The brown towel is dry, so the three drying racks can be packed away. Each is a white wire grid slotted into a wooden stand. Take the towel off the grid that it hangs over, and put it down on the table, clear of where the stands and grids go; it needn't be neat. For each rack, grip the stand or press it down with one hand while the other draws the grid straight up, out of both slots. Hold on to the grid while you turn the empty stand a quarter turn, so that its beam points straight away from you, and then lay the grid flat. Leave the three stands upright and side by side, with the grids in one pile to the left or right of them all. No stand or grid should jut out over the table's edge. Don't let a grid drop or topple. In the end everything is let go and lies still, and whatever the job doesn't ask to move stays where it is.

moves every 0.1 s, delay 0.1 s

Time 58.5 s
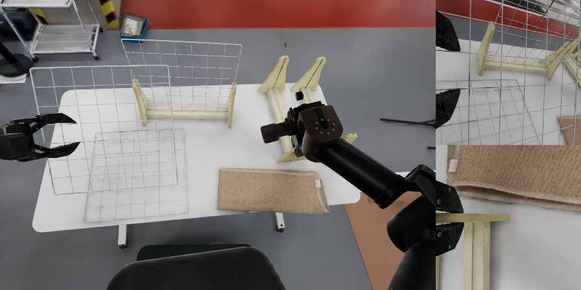C564 R587694339526597502486502599012e605613262 L410654332550567555509559420054e386638215

R500500508 L497512496497500499490
R500500506 L497510496
R499500505501502500490 L498509497498501500490
R499500505 L498508498e496496499
R499500505 L499507497498501500490
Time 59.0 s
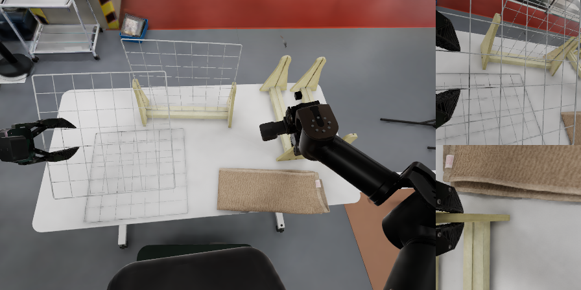C564 R587696341526597502489501599012e604613264 L408658331551568553509556418054e386638214

R500500505 L499506497
R500500505 L501504498
R499498504 L501502498
R499497503 L501501498
R499497503 L501501499
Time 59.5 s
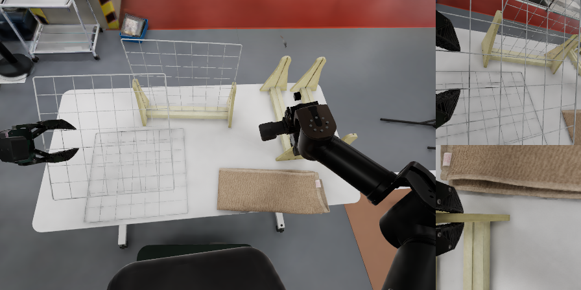C564 R587697341526597502489501599012e603614265 L408660330551569551509555417054e385637214

R499497503 L501501499
R499497503
R499497503
R500498503
R501498502
Re501495502
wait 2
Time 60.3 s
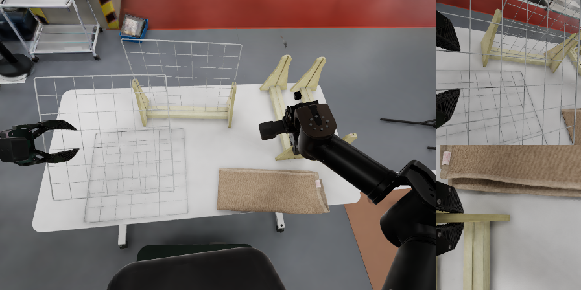C564 R587697342526597503490500599012e603613265 L408660330551569551509555417054e385637214

hold
hold
hold
hold
hold
hold
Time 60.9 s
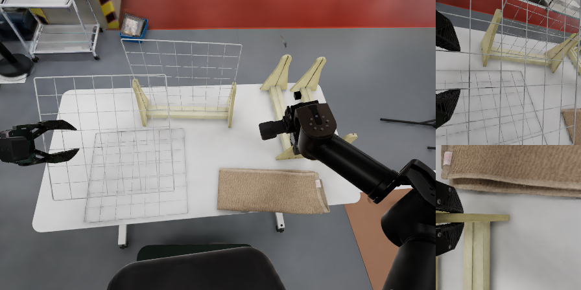C564 R587697342526597503490500599012e603613265 L408660330551569551509555417054e385637214

R500500500500500500520 L501507499497500499490
R500500500500500500520 L503514498494500499490
R500500500500500500517 L504526498490499499490
R500501499500500500508 L506533497487500499490
L505530497488500499490
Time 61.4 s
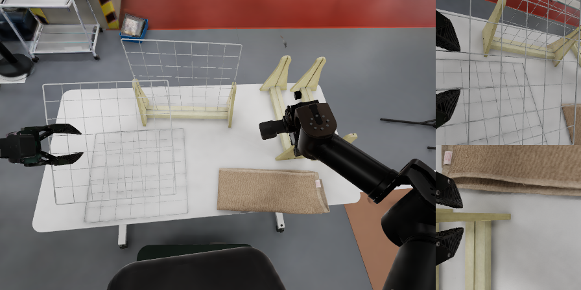C564 R587696342526597503490499599030e603613265 L409668329552574543510545411054e384636217

R497500498 L505529498489500499490
R495499499 L505533498488500499490
R493499499 L506536498487500499490
R489498498 L506535498488500499490
R485496498 L507536498488500499490
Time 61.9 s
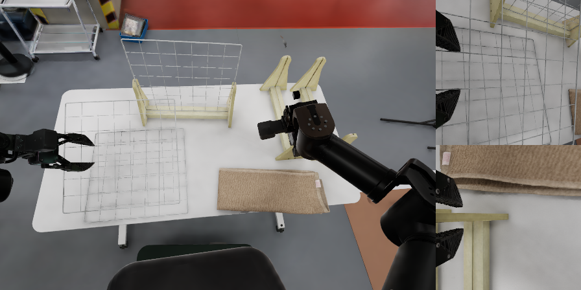C564 R585696342526597503490499600031e602613266 L412684327553581526510525404054e386636225

R483495498 L507536498488500499490
R488496499e496494506 L505523499492500499490
R488496499e496494507 L504523500493500499490
R486495500 L504528499492500499490e506499518
R484496499 L506531498491500499490e507499518
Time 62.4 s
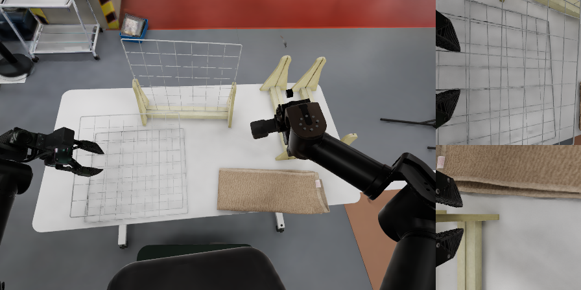C564 R579694341526597503490499600031e601612268 L414699326554583512510508401054e389638233

R488497498 L504523499493500500490
R490497498 L504518500495500499490
R491497499 L503515500497500499490
R492498499e496494506 L502514499497500500490
R494498499e497493506 L502511500
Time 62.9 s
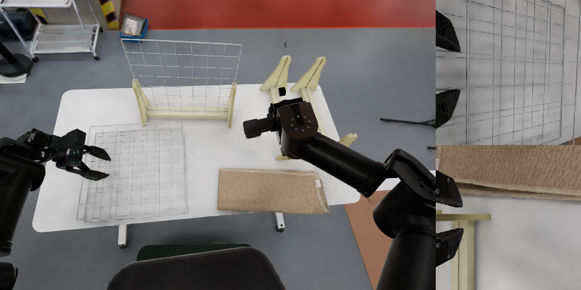C564 R573693341526597503490500599031e599612270 L415710326555583504510498401054e393638240

R495497500 L502509500498500500490
R495499500 L501507500
R497500500 L501506500
R498500499 L501507500
R498500499 L501508500e499497503
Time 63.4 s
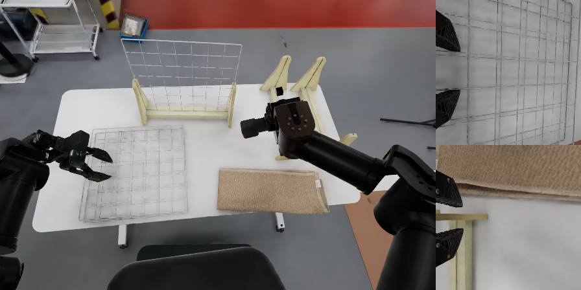C564 R571692341526597503490499599031e598610271 L416714326555583502510495401054e394638242

Re499493504 L501506500e498497503
Re499492504 L499504499
R500498501 L500501500500500500519
L500500500500500500519
L500500500500500500516
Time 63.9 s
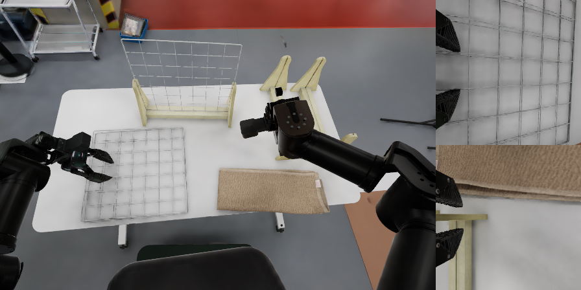C564 R571692341526597503490499599031e598608272 L416716326555583502510495401060e394638243

L500500500500500500507
hold
hold
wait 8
R498499502500498499500 L500495500
R495499504500495499500 L500490500
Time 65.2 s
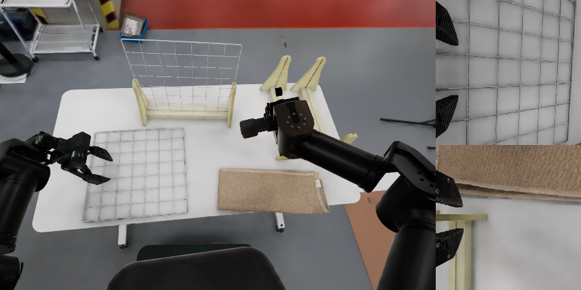C564 R571692341526596503489500599031e598608272 L416715326555583502510495401071e394638243

R488497507501490499500 L502480503502500500500
R484496511502486498500 L505474505505500501500
R480495512503483497500 L511475512511500502500
R480495512503482497500 L516479518515499502500
R479495512503482497500 L520482519517499503500
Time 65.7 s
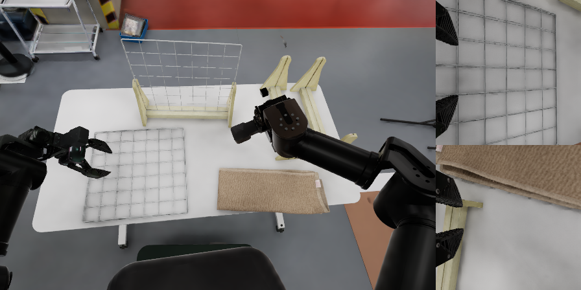C564 R563690345528595512467498594031e596606274 L419705330554583512511507401071e391637237

R479495513503483497500 L521483520518499504500
R479495513502483497500 L522484520519500503500
R480494513502482497500 L522484521519500503500
R481494514503482497500 L522484520518500503500
R480495513503483497500 L524483521518500502500
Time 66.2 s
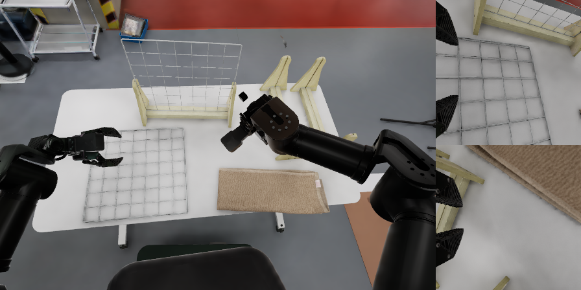C564 R552688352526593525438496578031e593604277 L429696343548577541511541410071e391641230

R480495513503483497500 L523484521519500502500
R481495514503483498500 L523484521519499503500
R483495514502483498500 L524485520518499503500
R483496514502483497500 L526485520518500502500
R483496515503483497500 L525485520518500503500
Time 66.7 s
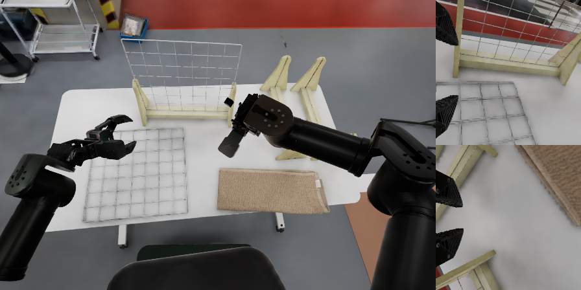C564 R541685358520591537416496555031e590601279 L440686355543560567510571430071e396645226

R484497515503483497500 L524485520518500503500
R486498517502483498500 L525485520518500502500
R486498517502483498500 L524485521518500503500
R489498519502483498500 L524485522518500503500
R489500518502483498500 L524485522518500502500
